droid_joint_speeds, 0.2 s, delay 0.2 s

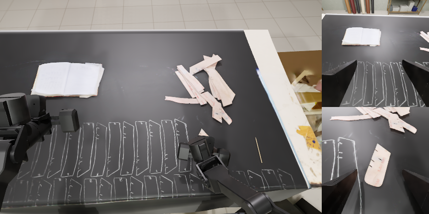R joints 21 81 24 6 23 26, 312 -220 28, 70 -15 -70, -22 -98 -1, 86. L joints -1 69 74 -45 0 -1, 348 265 281, 76 -1 -65, 0 -100 1, 86. Camera 6 -43 851, 52 -2 -85, -5 -100 0

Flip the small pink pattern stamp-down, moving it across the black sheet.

[0.04, 0.05, -0.07, 0.13, 0.06, 0.05, 0.00, 0.00, 0.00, 0.00, 0.00, 0.00, 0.00, 0.00]
